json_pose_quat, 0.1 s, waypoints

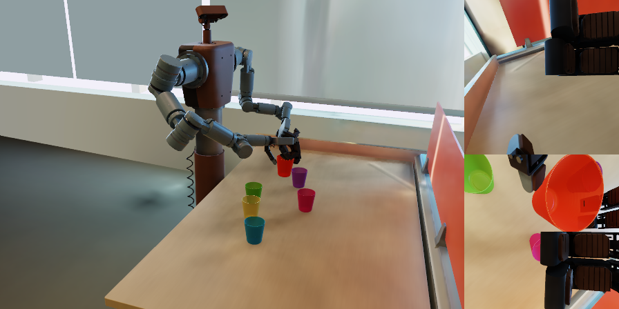R 441 -161 187, 5 -13 -99, -90 -43 1, 65, tips -68 -65 113, -91 -145 119, -65 -153 116, -14 -82 62, 6 -92 53. L 362 368 87, 83 32 -46, 31 -95 -11, 146, tips -81 47 121, -118 210 87, -92 222 82, -12 83 61, 8 92 53. Base. Head -31 54. Camera 894 -1812 842, -37 87 -34, 92 39 0
{"right": {"position": [0.441, -0.161, 0.187], "rotation": [0.042, 0.843, -0.533, 0.056], "gripper": 0.065, "thumb": [-0.068, -0.065, 0.113], "index": [-0.091, -0.145, 0.119], "middle": [-0.065, -0.153, 0.116], "ring": [-0.014, -0.082, 0.062], "little": [0.006, -0.092, 0.053]}, "left": {"position": [0.362, 0.368, 0.087], "rotation": [0.125, -0.849, -0.107, -0.502], "gripper": 0.146, "thumb": [-0.081, 0.047, 0.121], "index": [-0.118, 0.210, 0.087], "middle": [-0.092, 0.222, 0.082], "ring": [-0.012, 0.083, 0.061], "little": [0.008, 0.092, 0.053]}, "base": [0.000, 0.000, 0.000], "head": [-0.544, 0.949]}

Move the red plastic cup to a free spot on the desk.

{"right": {"position": [0.434, -0.141, 0.189], "rotation": [0.040, 0.852, -0.518, 0.061], "gripper": 0.036, "thumb": [-0.069, -0.065, 0.113], "index": [-0.091, -0.147, 0.119]}, "left": {"gripper": 0.147}, "base": [0.000, 0.000, 0.001], "head": [-0.543, 0.947]}
